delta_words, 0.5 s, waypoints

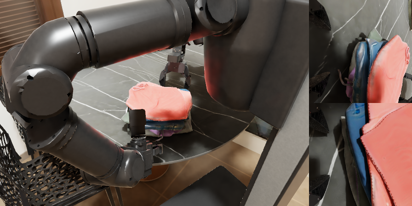R 93 644 929, -11 96 -24, -95 -2 32, 92. L -51 625 561, -5 65 76, 100 -1 7, 92. Camera 655, 0 60 80, 100 0 0

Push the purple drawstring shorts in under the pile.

R left 9 down 3 tipaway 3 ccw 2 tipright 1 L right 10 tipnear 1 ccw 3
